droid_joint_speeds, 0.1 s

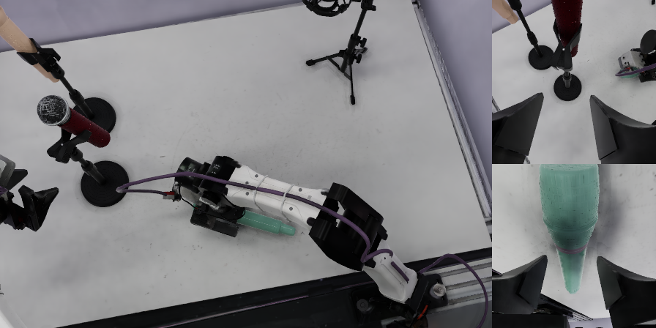R joints 51 127 100 -61 -1 -10, 252 2 30, 1 4 -100, 87 -49 -1, 71. L joints 31 78 80 -56 60 47, 323 342 292, 70 -59 -40, -63 -77 3, 64. Camera 13 27 1137, 30 -6 -95, -20 -98 0

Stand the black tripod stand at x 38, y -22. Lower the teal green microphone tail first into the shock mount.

[-0.10, -0.18, 0.24, -0.15, 0.11, 0.00, 0.24, -0.62, -0.29, 0.04, -0.55, -0.83, -0.64, 0.30]
